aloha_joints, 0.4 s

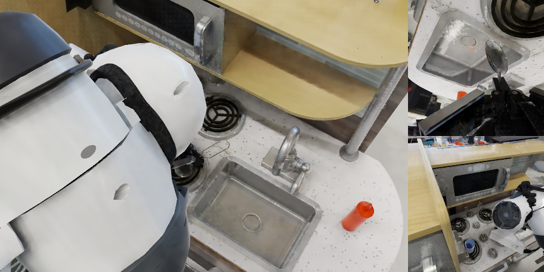R joints -40 60 46 -121 -112 108 136, 552 -44 106, 27 -58 -77, 82 56 -13, 5. Camera 222 -305 911, 41 30 -86, 59 -81 0
[-0.705, 1.039, 0.806, -2.112, -1.953, 1.893, 2.366, 0.05]

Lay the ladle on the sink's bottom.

[-0.708, 1.028, 0.670, -2.044, -1.553, 2.162, 2.046, 0.00]
